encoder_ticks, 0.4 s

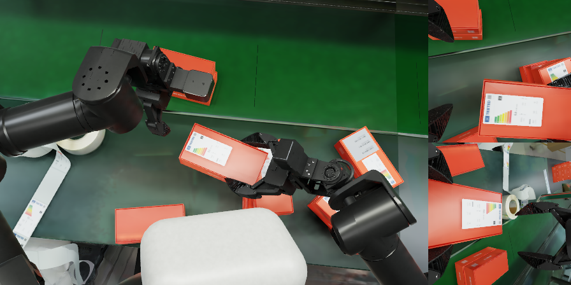R joints -3 -39 18 -144 -16 58 44, 336 -15 243, 24 79 -57, 96 -29 0, 86. L joints -72 47 -73 -119 -5 59 -85, 431 123 256, -2 -21 -98, -98 21 -3, 91. Camera 116 1 1126, 28 3 -96, 11 -99 0
2016,1606,2255,405,1865,2711,2551,86,1227,2579,1216,693,1995,2720,1081,91

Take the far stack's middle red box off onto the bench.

2395,1595,1865,352,1861,2548,2651,70,1188,2464,1157,1019,1946,2535,1112,92
